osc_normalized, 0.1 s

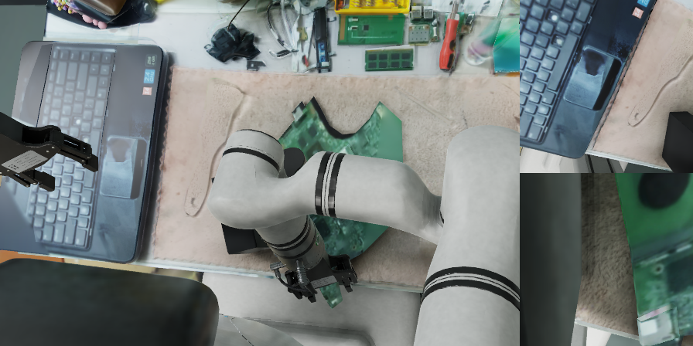R 90 -105 15, -37 -15 -92, 36 -93 1, 46. L 211 189 230, -26 -32 -91, 37 -90 21, 62. Camera 154 -196 861, 10 23 -97, 8 -97 -22

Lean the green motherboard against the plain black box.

[0.000, 0.000, -0.004, 0.000, 0.000, 0.000, -0.47, 0.000, 0.000, 0.000, 0.000, 0.000, 0.000, -1.00]
